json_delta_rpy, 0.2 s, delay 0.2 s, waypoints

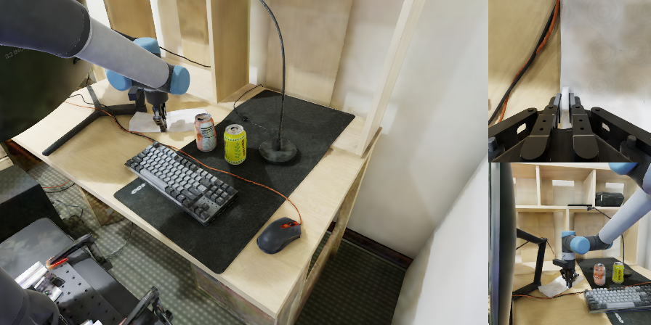R 637 307 23, 0 0 -100, 77 63 0, 9. Camera 84 -448 615, 62 44 -65, 58 -81 0

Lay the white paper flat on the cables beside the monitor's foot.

{"arm": {"position": {"x": -0.6, "y": -0.6, "z": 20.4}, "rotation": {"roll": 0.2, "pitch": -0.1, "yaw": 0.0}, "grip": 0.00}}
